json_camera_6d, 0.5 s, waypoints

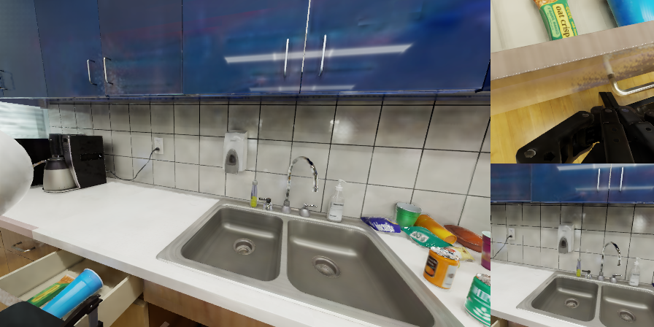R -698 403 388, 33 77 55, 85 0 -52, 1. Camera 598, 6 -98 -17
{"arm": {"position": [-0.698, 0.403, 0.388], "rotation": [0.401, -0.640, 0.656, 0.853, 0.001, -0.521], "gripper": 0.001}}

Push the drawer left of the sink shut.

{"arm": {"position": [-0.690, 0.425, 0.460], "rotation": [0.417, -0.696, 0.584, 0.840, 0.050, -0.540], "gripper": 0.000}}
